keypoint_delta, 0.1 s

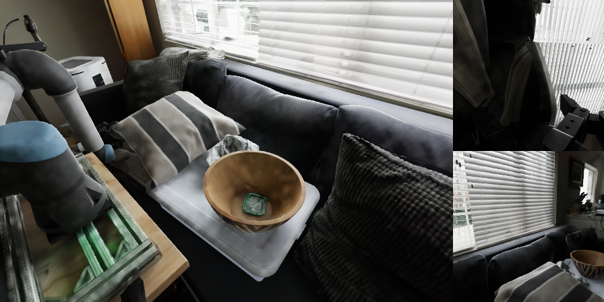R -541 538 906, 87 -23 44, -21 -97 -9, 82. Camera 764, -4 61 79, 100 7 0

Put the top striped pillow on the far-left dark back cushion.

R500501500491460496509541503
